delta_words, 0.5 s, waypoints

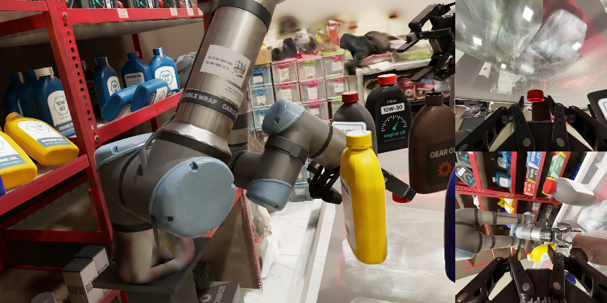R 336 110 792, -89 43 -18, 42 90 8, 64. L 301 357 766, 75 64 15, -19 0 98, 57. Camera 380, -4 28 96, 99 16 0

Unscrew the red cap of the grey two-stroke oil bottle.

R left 7 down 4 away 16 tipnear 1 cw 2 tipright 7 close 1 L left 25 up 42 away 5 tipnear 4 ccw 2 close 1
